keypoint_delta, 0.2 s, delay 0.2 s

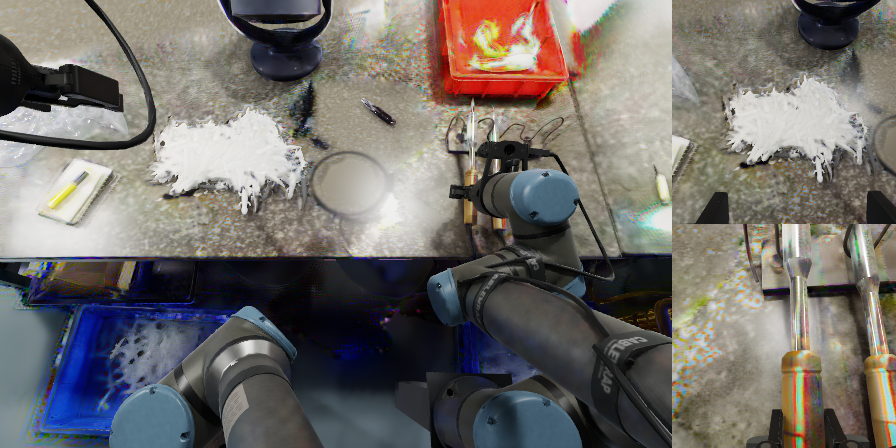R 286 712 355, 5 88 48, 99 0 -10, 28. L -311 353 300, 3 88 47, 100 -2 -3, 87. Camera 769, -1 93 37, 100 1 0

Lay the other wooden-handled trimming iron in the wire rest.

R499524504524504489477504494
